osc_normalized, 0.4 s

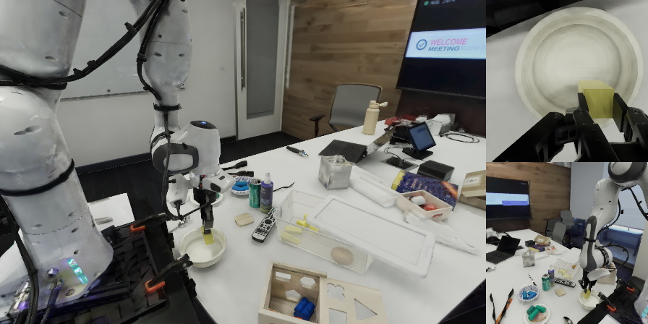R 330 53 108, -6 2 -100, 27 96 0, 29. Camera 124 -517 628, 47 77 -43, 85 -52 -1

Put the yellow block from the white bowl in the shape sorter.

[0.056, -0.287, 0.237, 0.048, 0.001, -0.150, 1.00]
